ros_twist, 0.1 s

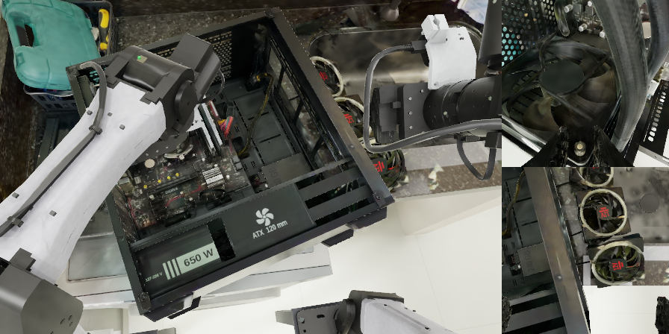R 271 -273 317, 48 -1 -88, -1 -100 0, 94. L 356 126 188, 36 47 -81, -84 -22 -50, 19. Camera 54 -1 725, 37 -11 -92, -14 -99 7

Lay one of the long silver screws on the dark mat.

right_twist: {linear: {x: 0.000, y: 0.000, z: 0.000}, angular: {x: 0.00, y: 0.00, z: 0.00}}
right_gripper: {position: 0.094}
left_twist: {linear: {x: -0.003, y: 0.001, z: -0.003}, angular: {x: 0.00, y: 0.00, z: 0.00}}
left_gripper: {position: 0.014}
